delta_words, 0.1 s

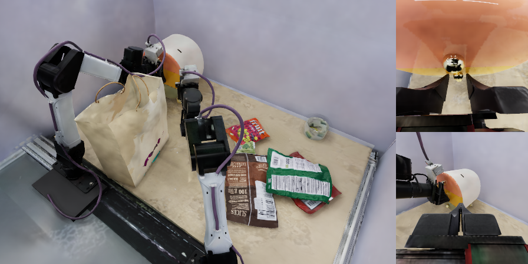R -52 601 831, -17 -24 96, 99 1 17, 0. L -170 687 970, 51 41 76, 83 0 -56, 44. Camera 819, 0 73 68, 100 0 0

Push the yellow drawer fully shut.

R left 2 up 7 away 28 tipaway 0 L left 10 up 8 near 13 tipaway 0 close 1
